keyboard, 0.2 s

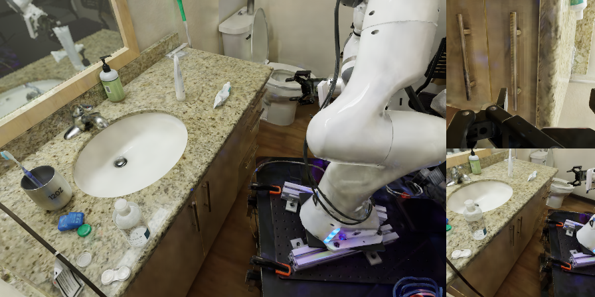R 279 600 912, -84 36 40, -32 -93 17, 88. Camera 608, 0 73 68, 100 0 0

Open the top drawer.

-
